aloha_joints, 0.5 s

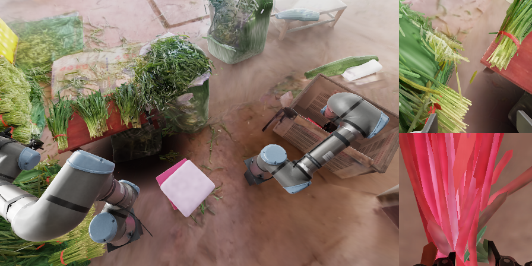R joints -167 -148 -84 -45 109 68, 101 -1091 58, 28 19 -94, -55 84 1, 38. L joints -42 -84 -117 -52 83 11, 458 686 472, 29 14 -95, 57 -82 6, 88. Camera -183 61 1347, 44 -19 -88, -39 -92 0
[-0.738, -1.463, -2.037, -0.909, 1.449, 0.190, 1.00, -2.914, -2.586, -1.472, -0.784, 1.896, 1.188, 0.43]

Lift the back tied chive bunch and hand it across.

[-0.353, -1.054, -2.167, -1.288, 1.485, 0.187, 1.00, -2.915, -2.635, -1.457, -0.750, 1.896, 1.186, 0.88]
